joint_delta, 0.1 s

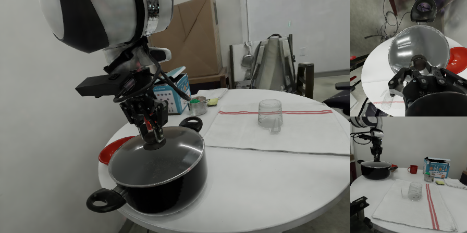R joints 63 48 -38 -103 41 136 74, 567 304 154, 0 0 -100, 94 33 0, 46. Camera 188 457 362, 79 -48 -39, -58 -78 -22

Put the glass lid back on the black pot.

R501498498500498498501540
